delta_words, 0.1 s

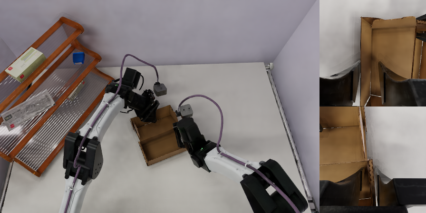R 101 896 345, -19 67 72, 95 -5 29, 27. L -18 887 418, 71 71 4, 36 -32 -88, 39. Camera 918, 1 89 46, 100 -1 0

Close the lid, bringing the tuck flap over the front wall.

R open 1 L right 1 up 10 away 2 tipaway 1 close 6
